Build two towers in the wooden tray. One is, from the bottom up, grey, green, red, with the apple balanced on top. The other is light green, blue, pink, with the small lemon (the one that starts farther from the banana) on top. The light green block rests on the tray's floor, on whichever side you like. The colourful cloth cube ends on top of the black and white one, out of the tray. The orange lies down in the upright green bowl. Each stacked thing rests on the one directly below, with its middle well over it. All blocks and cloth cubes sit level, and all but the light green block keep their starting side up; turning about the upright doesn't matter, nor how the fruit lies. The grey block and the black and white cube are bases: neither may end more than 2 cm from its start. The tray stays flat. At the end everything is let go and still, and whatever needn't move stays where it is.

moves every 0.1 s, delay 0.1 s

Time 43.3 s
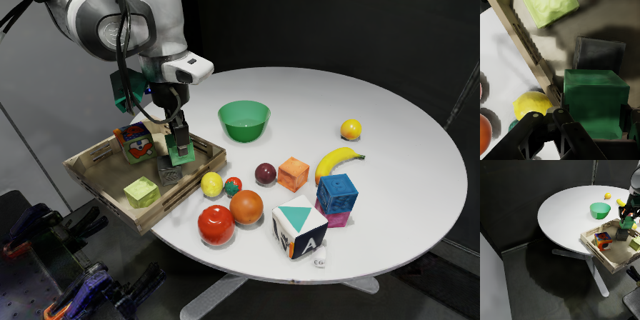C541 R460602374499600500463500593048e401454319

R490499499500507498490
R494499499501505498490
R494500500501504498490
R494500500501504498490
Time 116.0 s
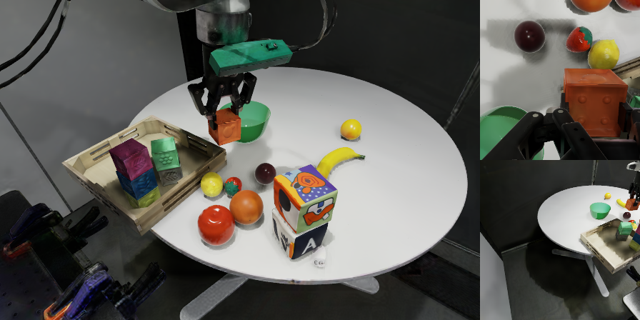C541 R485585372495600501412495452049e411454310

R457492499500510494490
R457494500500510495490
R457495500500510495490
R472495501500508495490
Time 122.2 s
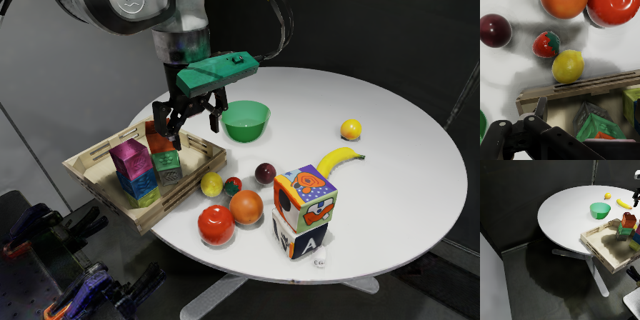C541 R474590361499600498425498434089e404450305

R513542505503489500500
R511541505503490500500
R509530506503493501500
R507526507503496501500
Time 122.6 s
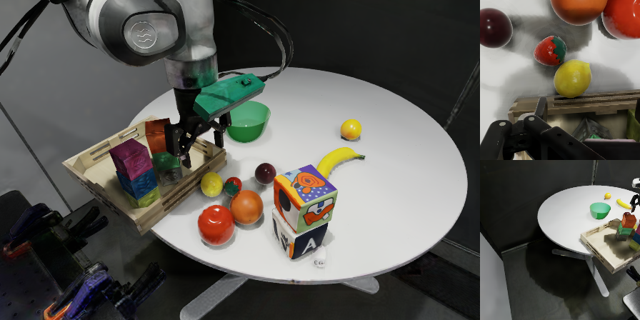C541 R477600360500600497433498426089e409454310

R506522508504498500500
R505521508504499500500
R504520507504500500500
R504519507503500500500
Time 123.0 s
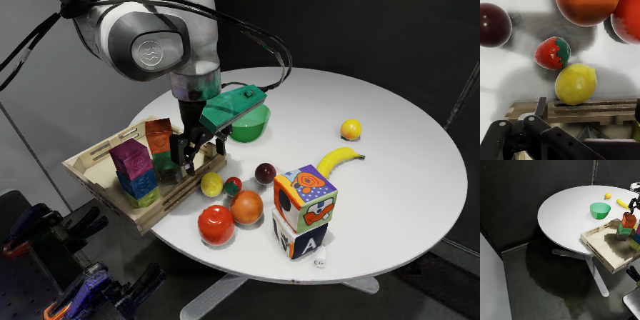C541 R477606360499600497435498424089e413456313

R504518506503500500500
R504517507503500500500
R504517506504501500500
R504515506504501500500
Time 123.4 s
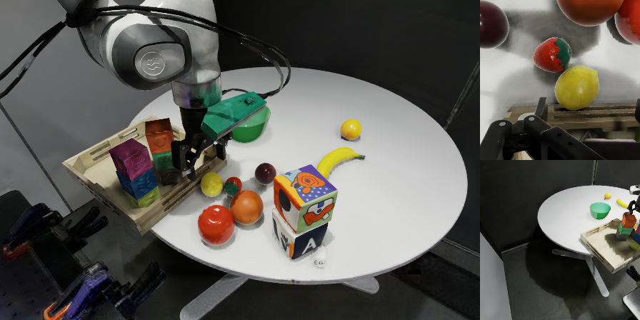C541 R477609360499600497435497424089e414458315

R504512506504501500500
R503509506503500500500
R503507506503500500500
R503506506503500500500
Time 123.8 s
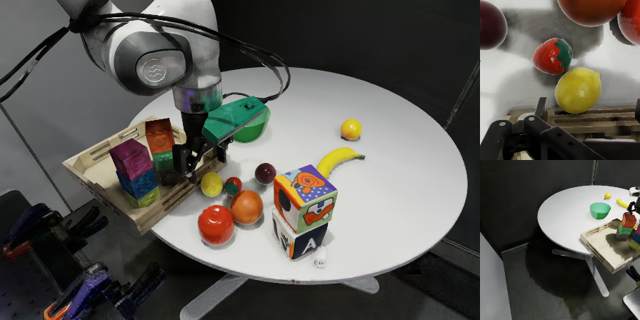C541 R477611360499600498435498424089e416459316

R503506505
R502505503
R501503501
hold
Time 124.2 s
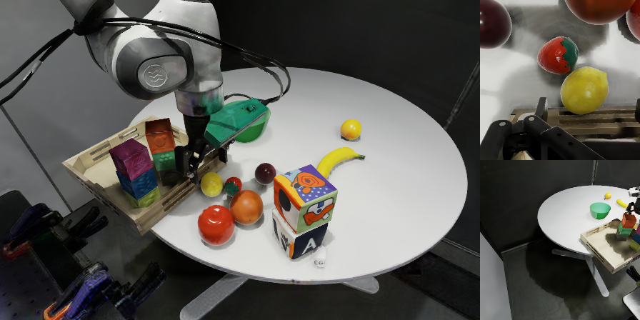C541 R478612361499600500435500424089e417460316

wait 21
R499503500
R500506500
R500508501501500500500
R501511502
R502511502
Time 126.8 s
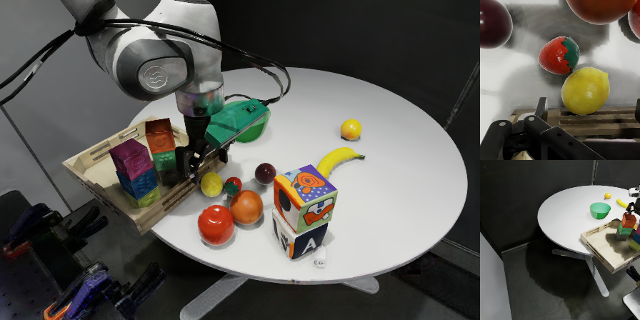C541 R478613362499600500435500424089e417460317

R503514502
R503516503
R504518503
R504519503
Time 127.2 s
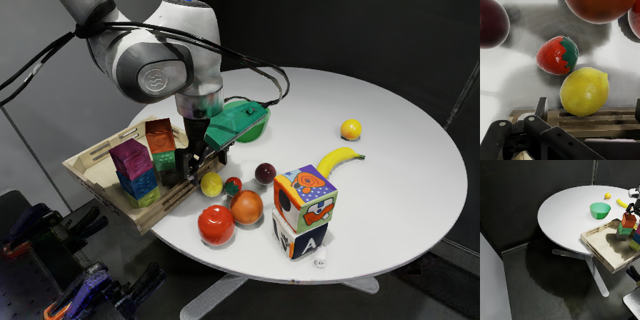C541 R478614361499600500435500424089e418461317

R504517503
R505516503
R505517503
R505517503
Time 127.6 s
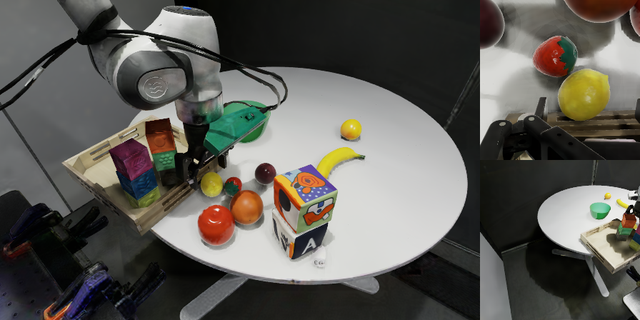C541 R477616361499600500435500424089e419462318

R505519503
R505519503500500500500
R505520504
R505517505
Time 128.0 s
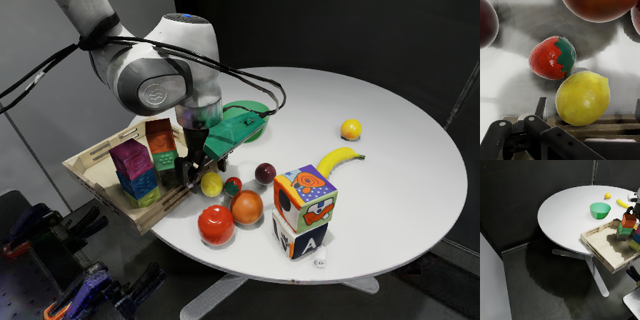C541 R477619360499600500435499424089e420463319

R507514506
R507512506
R507510506
R507510506
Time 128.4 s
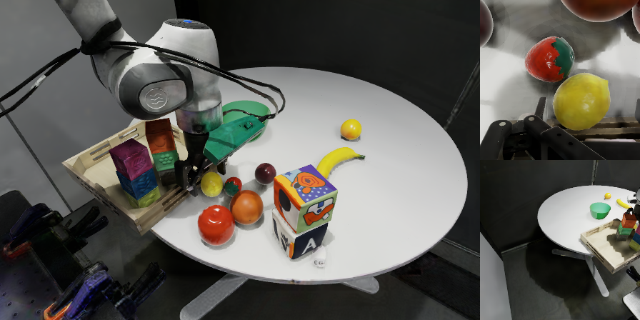C541 R477621360499600499435499424089e421464320

R507509506
R506509505
R505507503
R503504502
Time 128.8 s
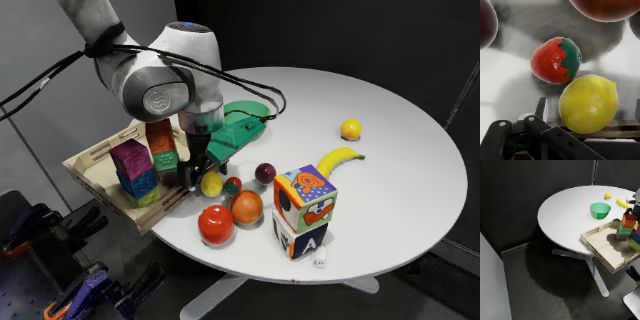C541 R478622361499600500435499424089e422465321

hold
hold
R499498500
R498498499
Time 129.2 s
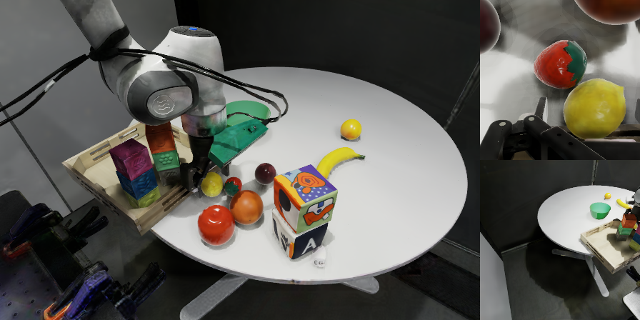C541 R479624362499600500435500424089e423467322

R498498499
R498498499
R498498499
R499498499
R499498499
R499498499
R499498499
R499498499
R499498499
R499498499
R498498498
R498499498
R498499498
R499499499
hold
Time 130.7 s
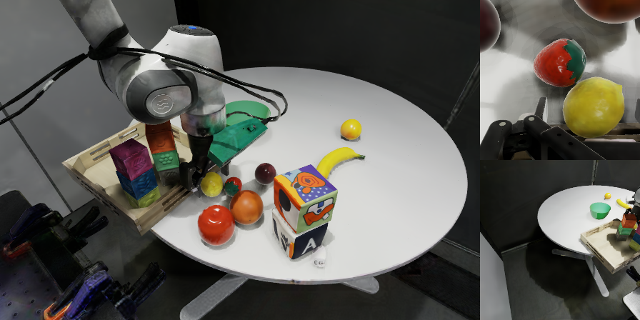C541 R478623362499600500435500424089e423466321

hold
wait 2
R500501499500500500460
R500501500500500500460
R500501500500500500460
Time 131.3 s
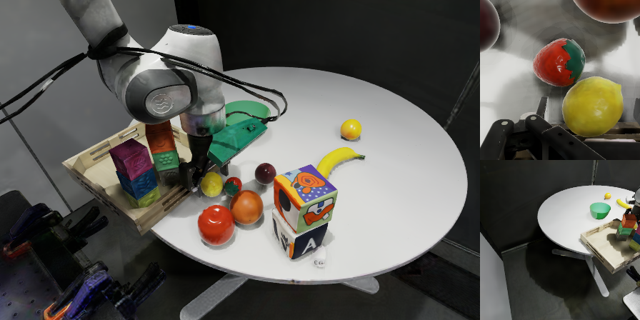C541 R478623362499600500435500424081e423466321

R500501500500500500460
R500501500500500500460
R500501500500500500460
R497490497499500501460
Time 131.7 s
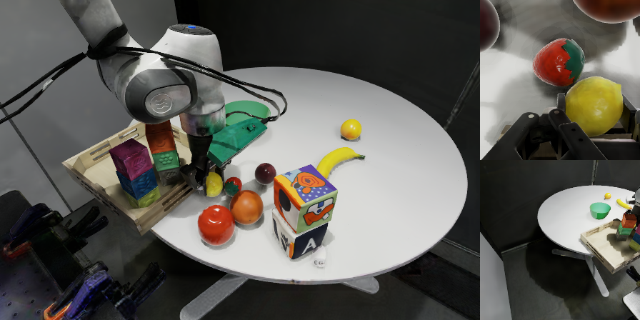C541 R478623362499600500435500424054e423466321

R494479493498500503460
R493457494498504502460
R495438495499508501490
R494422496499516500490
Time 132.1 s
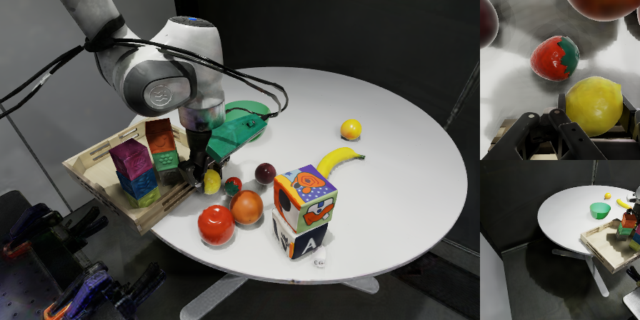C541 R477618361497600500434498425054e420463318

R491415496499522499490
R483413495499526498490
R478415493499527498490
R468421490499528498490
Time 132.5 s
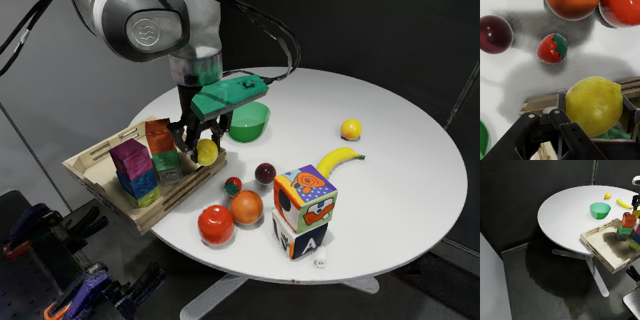C541 R476595362497600501421498439054e408452308

R461426487498529498490
R455445484498526498490
R452462483498523498490
R451476483498521498490
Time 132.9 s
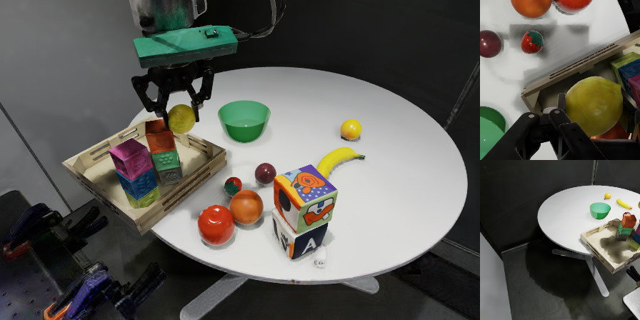C541 R466575360497600502408498462054e393445294

R451493483498520498490
R455503485498519497490
R461508487498517497490
R469509491498514496490
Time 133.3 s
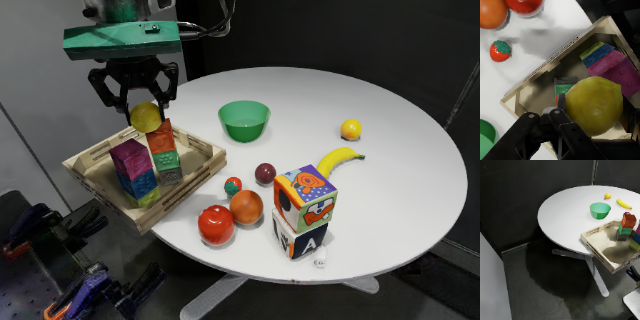C541 R451573356496600501402496479054e384443284

R482505495499510496490
R489506498500507496490
R494507499500506496490
R496508500500505496490
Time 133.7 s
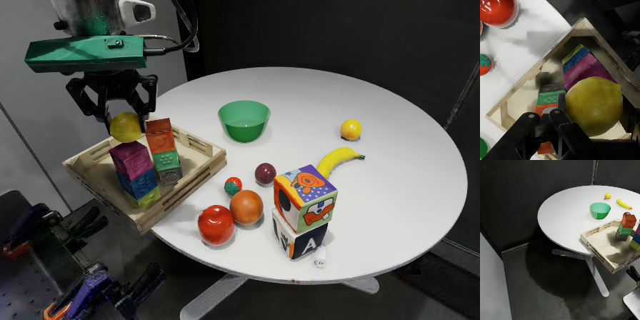C541 R444576354496600501401496488054e380443281

R496508502500504496490
R497507503500504496490
R497506504500503497490
R498506504500503497490
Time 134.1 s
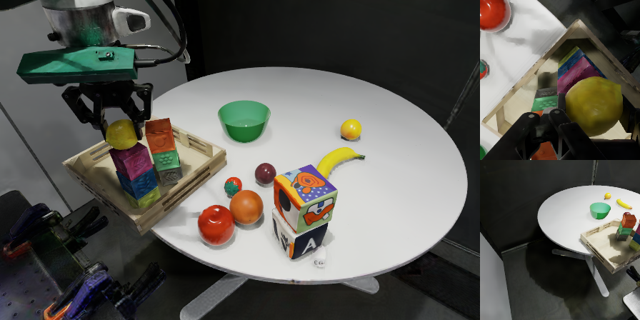C541 R441579353497600501401497490054e380443281

R498506504500503497490
R499505505500503497490
R501503506500503497490
R502502506500502497490
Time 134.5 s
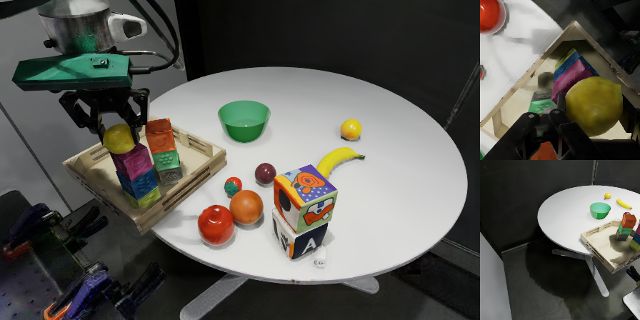C541 R440581352497600501400497492054e380443281

R503500507500502497490
R503500507500502497490
R503500507500502497490
R503500505
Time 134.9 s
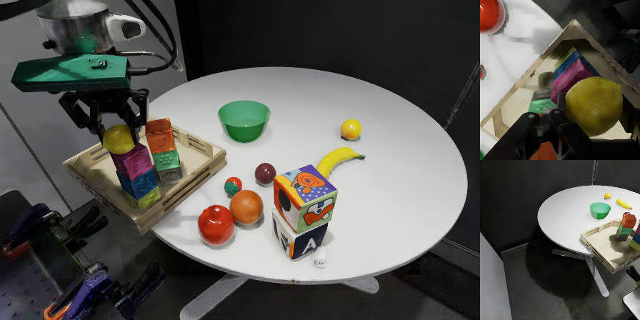C541 R440581353498600501400498492054e380443281

R503501503
R503501502
R502501501
R502501500
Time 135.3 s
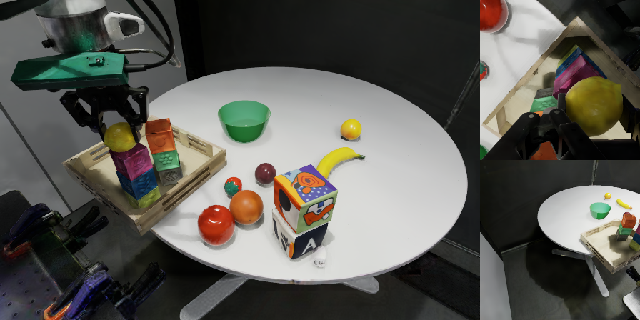C541 R440581353500600501400500493054e380443281

hold
hold
R502499501
R502499501
hold
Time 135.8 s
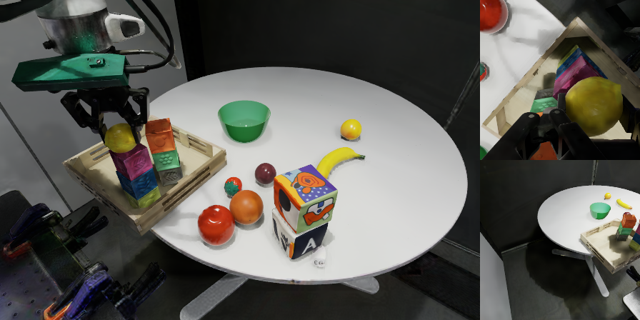C541 R440581354500600501400500494054e381443282

hold
hold
hold
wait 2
R500500499499500501535
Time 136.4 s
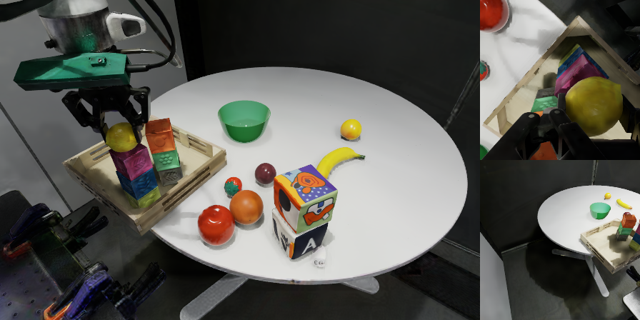C541 R440581354500600501400500494054e381443282

R500500499499500501535
R499500499499500501535
R499500499499500501527
R498490496498500501518
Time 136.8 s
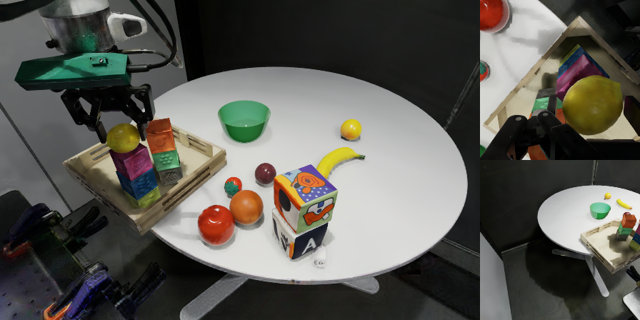C541 R441581354500600501400500494075e381443282

R497480494498500502509
R507464492498505501500
R515450489500510500500
R527451484501515499500
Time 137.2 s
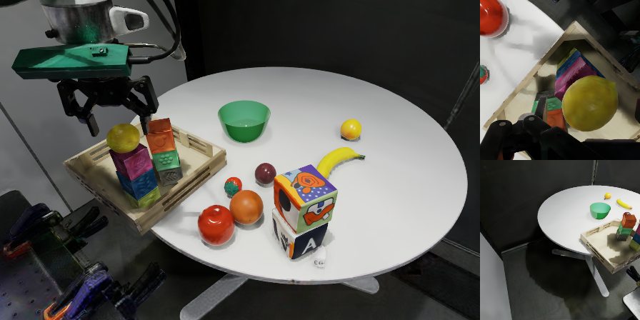C541 R441577353497600498400497496089e380443281

R535459479501518498500
R536470477501518498500
R538486477501518498500
R539497478500518499500
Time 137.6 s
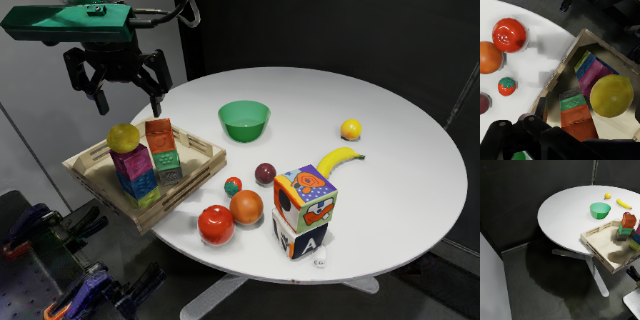C541 R452566348498600500401498512089e377444276

R539504478500518499500
R540515480500518499500
R541523483500518499500
R540528486500517499500
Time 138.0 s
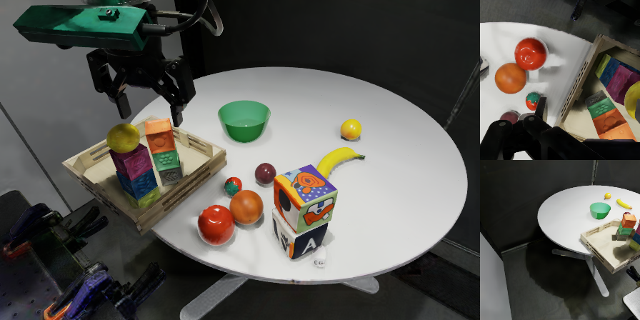C541 R462566341499600500404498529089e380443278

R538534488500518499500
R536538489500518499500
R533539491500518499500
R528543493500518499500
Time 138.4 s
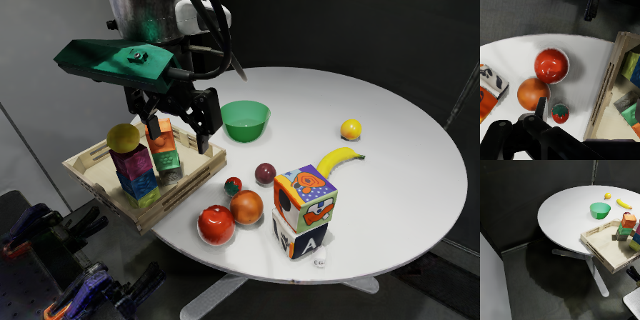C541 R472575336499600500411499545089e388444285

R525546495501519499500
R522546496502519499500
R518548498502519499500
R515546499502518499500
